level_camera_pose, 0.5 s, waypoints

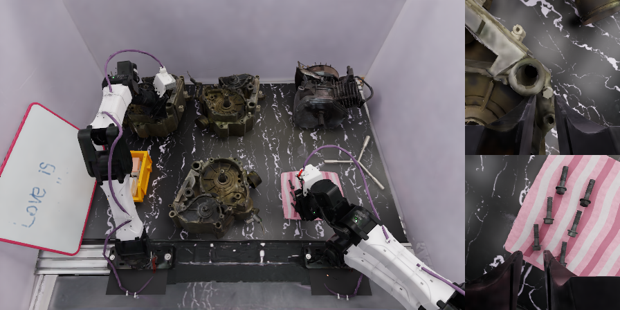R 220 877 335, -34 71 62, 88 2 47, 24. L -257 821 674, 56 74 38, 56 0 -83, 20. Camera 949, 0 86 51, 100 0 0
R555719334466571562588502547024 L436705418556574538556500417020

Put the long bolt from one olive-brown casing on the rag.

R555715334466571562588501548024 L437706419556574537555500416019
